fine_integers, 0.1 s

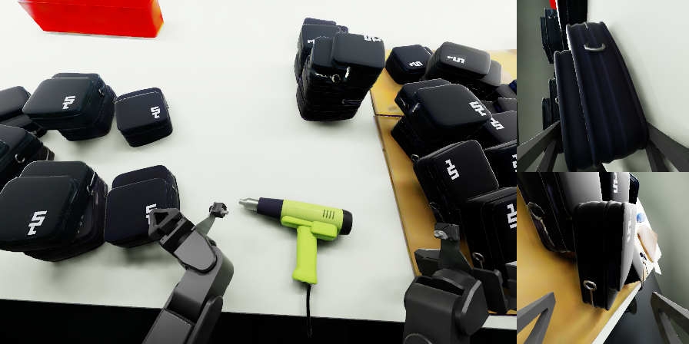R 288 -382 99, 46 -83 -31, -34 -48 81, 99. L 371 232 46, 58 74 -33, -20 -27 -94, 79. Base. Camera 218 26 547, 50 0 -87, 1 -100 0
28780,-38166,9887,19494,-570,7155,9857,37115,23220,4629,-18334,6258,-4479,7896,0,0,0

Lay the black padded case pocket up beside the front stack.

28767,-38151,9883,19501,-565,7166,9973,37075,23152,4585,-18333,6287,-4473,8136,0,1,0
